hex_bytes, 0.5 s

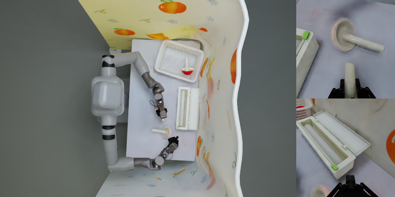R 202 1855 -241, 59 51 63, 73 0 -68, 0. L 92 1932 -80, 14 71 -69, -97 -2 -22, 21. Camera 1999, -1 100 3, 100 1 0

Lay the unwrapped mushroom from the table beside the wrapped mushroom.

800800800800800800FFF92991A8FF7A87EE852FE9
